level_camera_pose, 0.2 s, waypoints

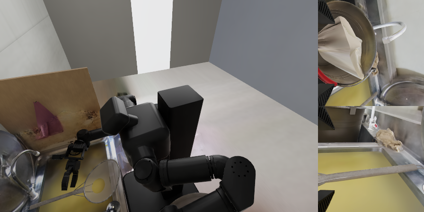R -537 937 361, -1 50 -86, -14 85 50, 108. L -240 735 72, -79 60 -11, -12 2 99, 108. Camera 1267, 0 62 78, 100 0 0
R366734340499550414486585550108 L440684268421560489488502599108

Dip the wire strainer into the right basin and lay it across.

R366736340502550413494587549108
